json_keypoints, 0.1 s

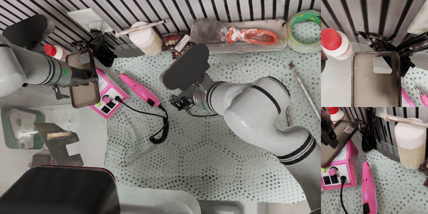R 284 -39 80, 22 52 -83, 70 -68 -24, 41. L 311 188 104, 11 3 -99, 23 -97 0, 18. Camera 140 -201 855, 13 26 -96, 3 -96 -26
{"right": {"points": [257.5, -101.4, 179.5, 262.7, -18.4, 87.8, 304.8, -59.4, 73.1]}, "left": {"points": [298.8, 185.0, 223.1, 315.8, 169.8, 103.8, 307.1, 207.1, 103.9]}}

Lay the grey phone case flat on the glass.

{"right": {"points": [257.3, -101.1, 179.8, 262.6, -18.2, 88.2, 304.6, -59.0, 73.5]}, "left": {"points": [300.7, 184.2, 217.7, 317.8, 169.1, 98.4, 309.3, 206.1, 98.5]}}
